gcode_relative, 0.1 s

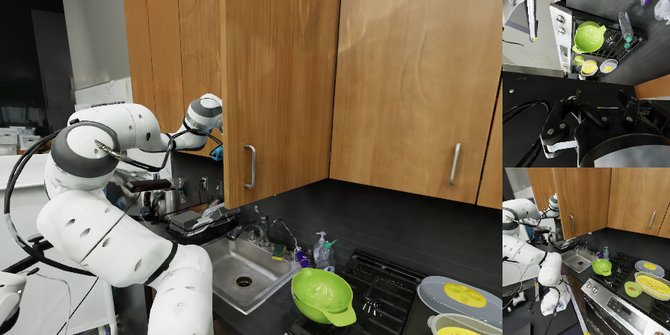R 347 197 564, 39 -67 -63, 87 49 1, 88. Camera -97 -447 722, 48 85 -20, 87 -49 0

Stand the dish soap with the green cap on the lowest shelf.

G91 G1 X3.0 Y5.2 Z-6.4 A0.0 B0.3 C1.1 S88.4
